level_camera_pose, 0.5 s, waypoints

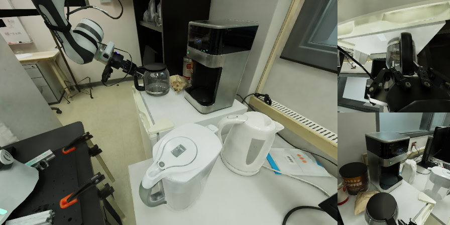R -157 290 731, 82 57 11, -15 2 99, 60. Camera 414, -1 61 79, 100 2 0
R461573433582557511485502599060

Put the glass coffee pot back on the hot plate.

R461574434581558513484500599060
